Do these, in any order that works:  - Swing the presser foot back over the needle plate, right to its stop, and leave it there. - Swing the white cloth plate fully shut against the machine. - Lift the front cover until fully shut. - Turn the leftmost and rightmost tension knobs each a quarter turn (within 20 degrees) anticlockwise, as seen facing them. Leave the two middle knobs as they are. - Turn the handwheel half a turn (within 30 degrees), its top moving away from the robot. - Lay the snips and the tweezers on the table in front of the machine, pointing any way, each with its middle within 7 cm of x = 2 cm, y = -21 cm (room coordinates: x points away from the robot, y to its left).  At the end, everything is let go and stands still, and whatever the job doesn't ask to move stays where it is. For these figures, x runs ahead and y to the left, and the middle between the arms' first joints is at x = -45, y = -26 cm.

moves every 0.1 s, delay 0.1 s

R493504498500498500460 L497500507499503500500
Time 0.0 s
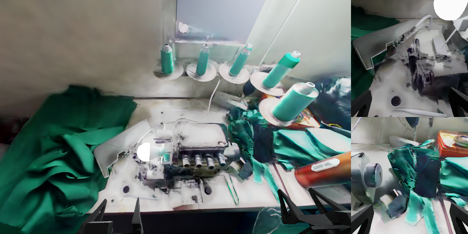C556 R592611262497534594600497504089e591602103 L467616256498539592600500502090e477602098

R484508497500495500460 L496501514498507500500
R468518492499489501460 L487499529498512501500
R474516493499491501460 L486496528499510502500
R471522490499490500462 L483496533499511502500
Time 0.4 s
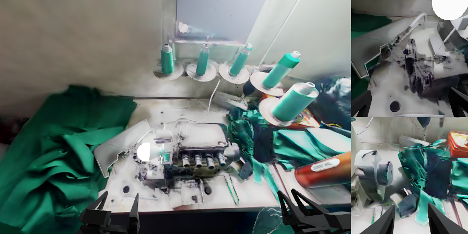C556 R585614261489534594599499512030e592602102 L464617262508542590600500491090e469603104

R480513494500493499478 L490497525499509501500
R466521490499489500500 L484501537496515501500
R453530486499484501500 L476499551496521502500
R441539483498480501500 L473499558495523502500e425487575
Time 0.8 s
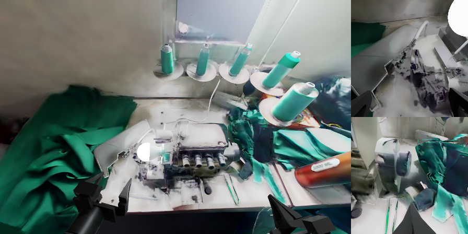C556 R574621258477533591597499524000e596600100 L460617272522544587597499475090e453605118

R468525489499489499500 L470493553498518503500e437486567
R469522491499489499500 L474492551498518503500e444482565
R478513494500492500500 L478494541498514503500e458482553
R465517493501490501500 L488503540498510502500e475487550
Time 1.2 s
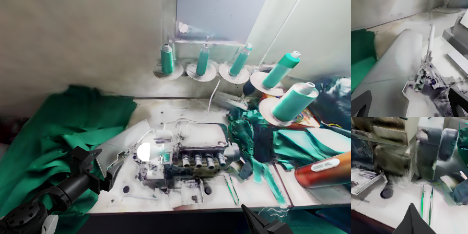C556 R558633252461536585591500542000e600600100 L451616289540548578589500454090e434601138

R476513495501494501500 L495503527499504501500
R467521493499492500500 L503508528499504500500
R476513495500494500500 L505507518499504500500
R468513498502498501500 L509517522
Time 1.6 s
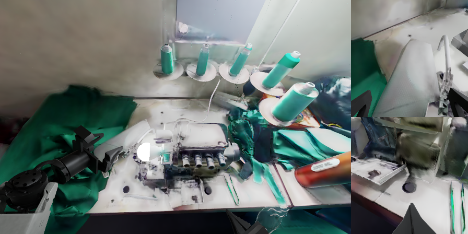C556 R547640249453536581587500550000e600601102 L449617300547549573584500446090e429598152

R457521496 L515515528
R452527497501502502500 L518512520
R464512497501500503500e488504507 L515505506e508503506
R490501502e510503508 L506500498e502501498
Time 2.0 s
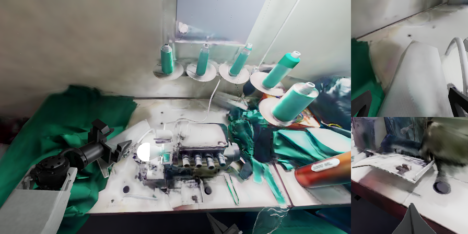C556 R532649247452535581586501551000e594602104 L455621309548550573584500445090e432599161

R487505504 L506508494
R491507505e506504511 L505507496e502502495
R483504512 L513505490500500499500
R481501519501499501500 L520503484501500499500
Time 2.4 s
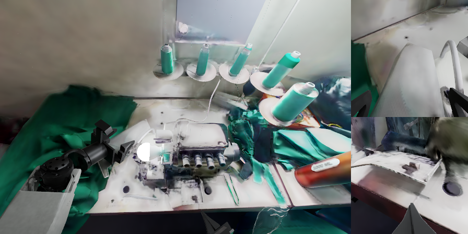C556 R528652248454534582587499550000e594604108 L457621308547549573584501445090e433600159

R486495526 L527505481501500498500
R489489527503500502500 L531508482501501498500
R493483517504500502500 L531507487
R495477510505500502500 L529508491500500499500
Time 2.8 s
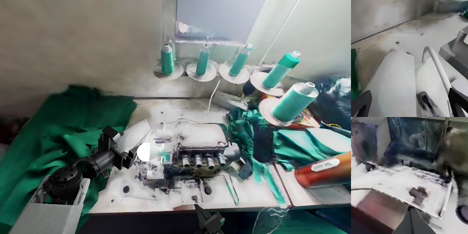C556 R523650256453532582587500550000e591606114 L466620304549545575584501445090e437602154

R497474510506501503500 L523508495500500499500
R498469514507502504500 L526508496500500498500
R498471520508502504500 L529508496
R498472525508503504500 L531510495
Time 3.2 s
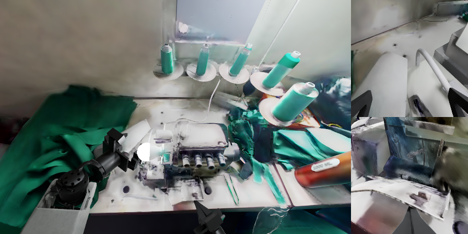C556 R522644259453526584587500549000e590607116 L468620303547543577585502447088e440604153

R499479528506503503500 L531512493498503499500
R500484529506503503500 L526508493499504497500
R500489526505503502500 L501498496500502498500
R501492523504503502500 L492494495
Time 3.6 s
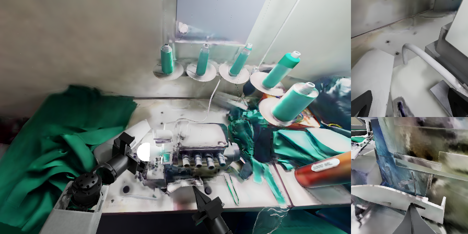C556 R521636269455517588589500546000e586608122 L475624302547545576585501447088e442605151

R500496517 L482488479497506501500
R500497513e504503513 L473485466495509504500
R500497510e506502511 L475484460495514507500
R500497506 L485495468495512507500
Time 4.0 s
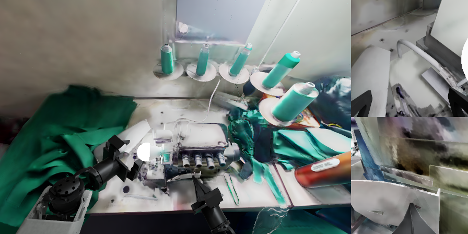C556 R522635276457514589590501543000e584610127 L469618293554548569579501438089e434601148

R500498505 L496504463493514507500
R499499503 L501504469494512505500
R499499505 L506509463494518508460
R498498504 L503509472495515508460
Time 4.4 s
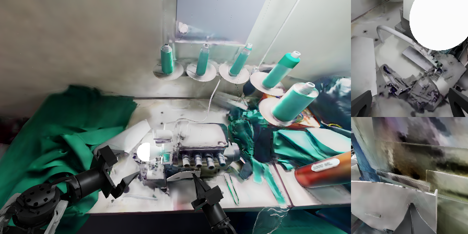C556 R522635277457513589590501543000e585610128 L468617282560557556567502426089e421594144

R498498506 L506510464494520510460
R498499505 L504507473496516507479
R498499504 L503514470495522512495
R498499504e506501507 L504524467494528518500
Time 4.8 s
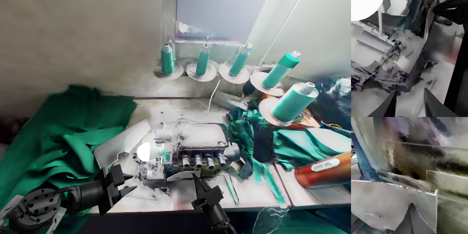C556 R522635277457512589590500544000e586610129 L473622267566569532543501410032e409585145

R501498498500499498500e510500501 L500531473495529520500
R504497500 L492517495499515513500
R504496493501499497500 L492520500500513513500
R502497493 L495516498499510509500
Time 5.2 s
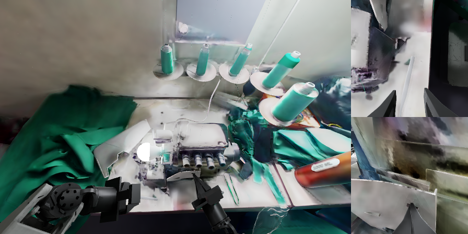C556 R522635277456513589590499544000e588610129 L474633258554584507511501401032e403579154

R510489482504500492500 L499523497499508506500
R516482471506500486500 L498527501500505504500
R521469470509500479500 L498529500499503503500
R521461476510500475500 L502520499
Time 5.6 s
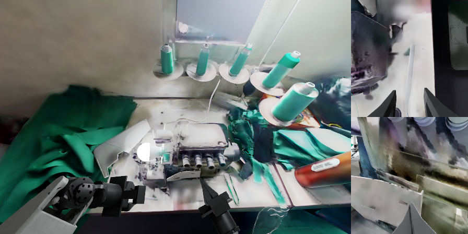C556 R528629271460513591589483542000e594609124 L472641259546589501500502400032e403578159

R520452486512502473538 L501509499
R520448492514503472538 L499503499
R515455498513504475529 L499502498
R512461504511505477509 L499502498
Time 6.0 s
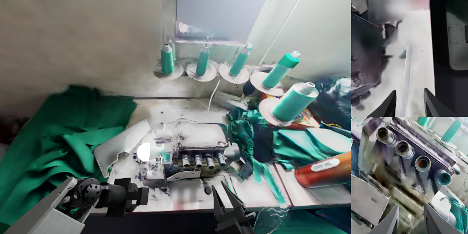C556 R537611266468511594576443532033e607606120 L474645258547588500499500400032e405580160

R508471508508504484500 L499503498
R504481506506502491500 L499502499
R500491502503501496500 L499502499
R497497499
